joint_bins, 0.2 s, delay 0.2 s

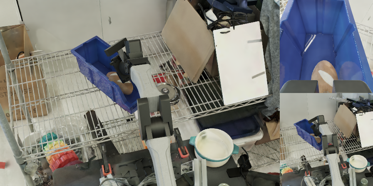R joints -1 154 142 -30 -21 -24, 660 27 74, 70 34 -63, 50 -86 9, 1. Camera -358 177 1116, 65 -15 -74, -22 -98 0

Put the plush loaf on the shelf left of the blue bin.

124 117 107 136 119 127 9
